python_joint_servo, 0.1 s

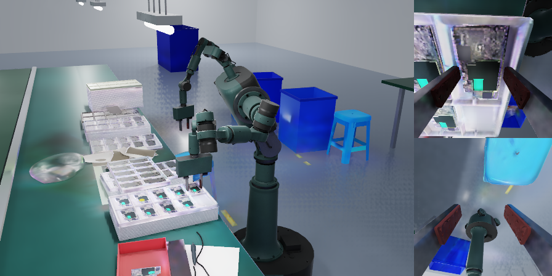R joints 74 25 77 108 105 -28 -113, 414 -614 44, -2 8 -100, -80 -60 -4, 55. L joints -47 51 32 -138 -84 64 -22, 461 293 79, 1 -2 -100, -97 -26 0, 54. Base. Head 11 62. Camera 641 1836 871, -14 -93 -34, -99 15 0
right.servo_j([1.291, 0.438, 1.346, 1.881, 1.825, -0.481, -1.973])
right.gripper.move(0.055)
left.servo_j([-0.823, 0.894, 0.564, -2.410, -1.465, 1.124, -0.378])
left.gripper.move(0.054)
base.move(0.000, 0.000, 0.000)
head.move(0.193, 1.082)

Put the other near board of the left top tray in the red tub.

right.gripper.move(0.054)
left.servo_j([-0.821, 0.894, 0.564, -2.405, -1.470, 1.122, -0.370])
left.gripper.move(0.014)
head.move(0.190, 1.080)
